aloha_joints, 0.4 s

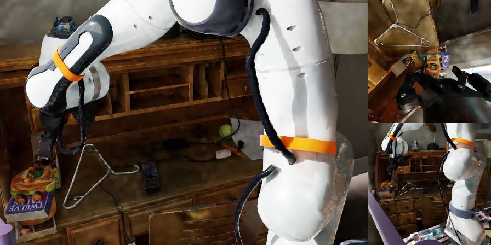R joints 21 16 2 -117 4 149 -39, 612 260 230, 25 15 -96, -83 54 -13, 85. Camera -272 450 715, 73 -53 -43, -58 -81 0
[0.360, 0.276, 0.031, -2.043, 0.069, 2.608, -0.675, 1.00]

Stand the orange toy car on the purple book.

done
